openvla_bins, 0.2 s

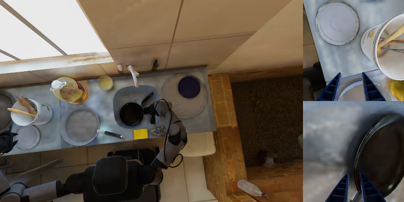R -66 94 1422, -52 23 82, -84 5 -54, 19. L -841 230 1040, -21 -4 98, 4 -100 -3, 35. Camera 1453, 0 -14 -99

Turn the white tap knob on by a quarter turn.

129 126 124 128 128 128 49 128 128 128 128 128 128 89
